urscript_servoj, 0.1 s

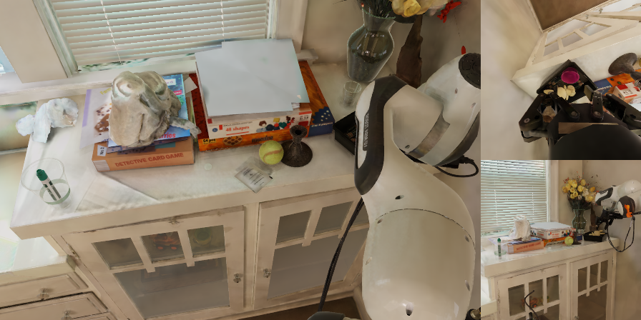R joints -33 43 -21 -60 28 123 -22, 624 -582 102, 39 -17 -90, 55 83 8, 69. Camera 236 -7 757, 57 -26 -78, -42 -91 0
servoj([-0.5689, 0.7449, -0.3701, -1.0536, 0.4935, 2.1532, -0.3816])
rq_move(54)

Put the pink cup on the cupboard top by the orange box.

servoj([-0.5155, 0.7663, -0.4114, -1.0526, 0.4281, 2.1710, -0.2708])
rq_move(53)
